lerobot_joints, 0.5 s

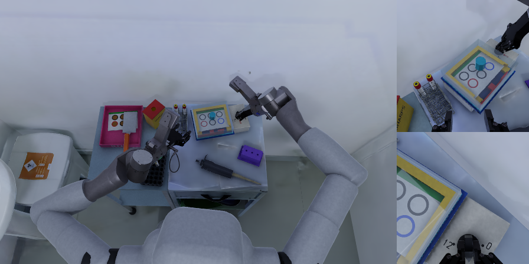R joints 91 37 -105 -68 74 49 23, 583 -167 71, 27 31 -91, 70 -71 -4, 10. L joints -46 51 51 -131 -97 46 48, 447 63 202, 69 -46 -56, -56 -83 0, 43. Camera 30 -1 1134, 40 1 -92, 2 -100 0
{"right_j1.pos": 90.8, "right_j2.pos": 36.7, "right_j3.pos": -105.4, "right_j4.pos": -67.6, "right_j5.pos": 74.4, "right_j6.pos": 48.6, "right_j7.pos": 23.3, "right_grip.pos": 15, "left_j1.pos": -46.1, "left_j2.pos": 50.7, "left_j3.pos": 50.5, "left_j4.pos": -131.1, "left_j5.pos": -97.0, "left_j6.pos": 46.1, "left_j7.pos": 48.2, "left_grip.pos": 62}

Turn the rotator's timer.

{"right_j1.pos": 80.8, "right_j2.pos": 43.1, "right_j3.pos": -91.1, "right_j4.pos": -79.6, "right_j5.pos": 103.4, "right_j6.pos": 48.7, "right_j7.pos": -18.7, "right_grip.pos": 0, "left_j1.pos": -46.1, "left_j2.pos": 50.7, "left_j3.pos": 50.5, "left_j4.pos": -131.1, "left_j5.pos": -97.0, "left_j6.pos": 46.1, "left_j7.pos": 48.2, "left_grip.pos": 63}
